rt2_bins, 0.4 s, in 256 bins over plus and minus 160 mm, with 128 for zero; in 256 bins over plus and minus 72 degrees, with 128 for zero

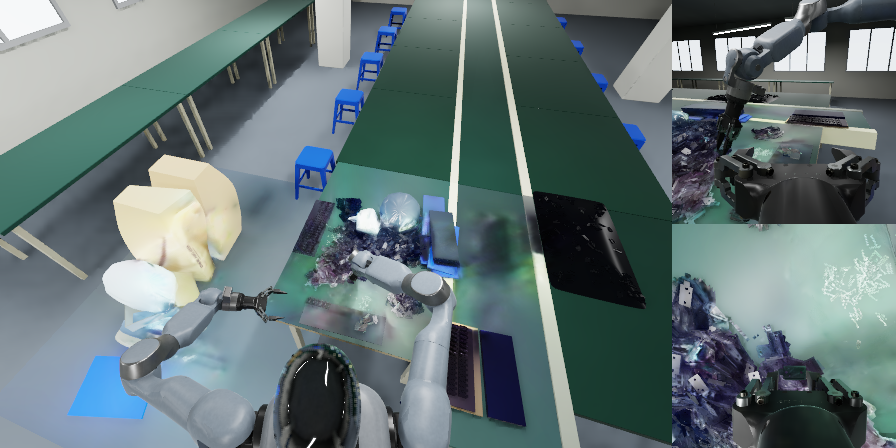R 661 -104 31, 34 7 -94, -73 64 -22, 36. L 438 193 183, 0 -99 -17, -100 0 0, 103. Camera -45 -37 1284, 64 2 -77, 1 -100 -2

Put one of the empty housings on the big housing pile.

0 128 128 128 128 128 128 183 128 128 128 128 128 128 0
